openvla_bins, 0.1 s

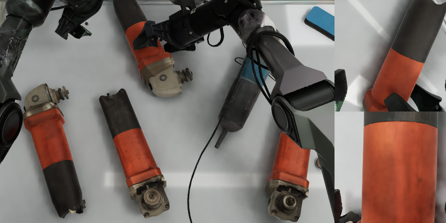R -30 -149 938, -70 24 67, 69 -3 72, 90. L -140 -203 850, 18 8 98, 61 -79 -4, 84. Camera 886, -1 -37 -93

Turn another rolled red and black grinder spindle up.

126 128 129 128 128 128 229 128 128 128 128 128 128 217
